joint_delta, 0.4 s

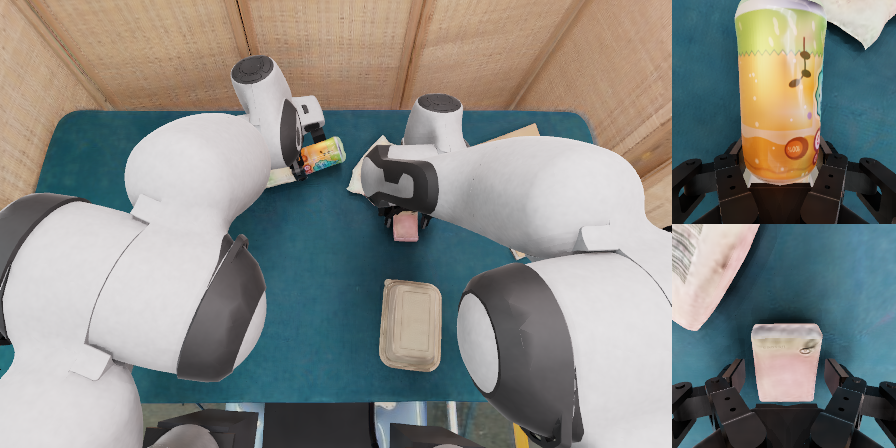R joints 8 30 1 -118 2 133 -39, 516 -158 27, -26 0 -97, 3 -100 0, 70. L joints -29 37 18 -106 -30 143 32, 636 99 45, 5 -13 -99, -93 -38 1, 56. Camera 179 -18 864, 36 2 -93, 7 -100 1

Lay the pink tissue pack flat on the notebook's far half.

R500500500500500500500456 L434498577537642399385461
